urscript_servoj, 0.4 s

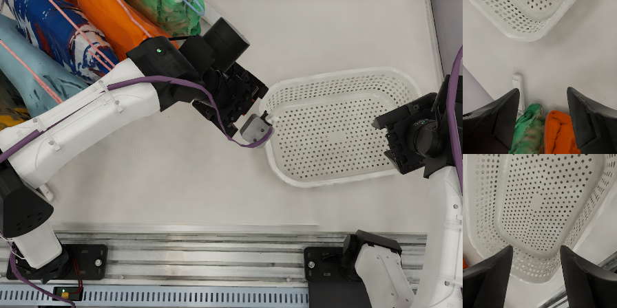R joints -17 57 56 -59 -1 49, 224 -339 182, 47 -13 -88, -82 -44 -37, 57. L joints -50 109 103 -55 12 81, 300 -58 191, 14 -51 -85, -68 58 -45, 57. Camera -28 -48 869, 30 -1 -95, 1 -100 1
servoj([-0.2947, 0.9961, 0.9688, -1.0283, -0.0202, 0.8613]) # right
rq_move(95) # right
servoj([-0.8801, 1.9035, 1.7933, -0.9548, 0.2113, 1.4175]) # left
rq_move(96) # left

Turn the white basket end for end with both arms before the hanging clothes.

servoj([-0.4466, 1.0882, 0.9550, -1.0963, -0.0040, 0.8731]) # right
rq_move(96) # right
servoj([-0.9390, 2.1063, 1.9924, -1.0941, 0.1317, 1.7675]) # left
